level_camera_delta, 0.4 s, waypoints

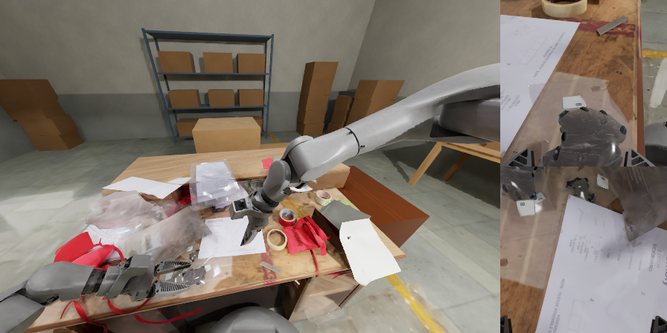R -38 505 352, -39 90 18, -28 -30 91, 95. L -235 627 244, 77 58 27, 33 1 -94, 64. Base. Camera 679, 0 52 85, 100 0 0

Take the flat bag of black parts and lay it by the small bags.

R499500501500500500502 L496503492500500500495 B500500500
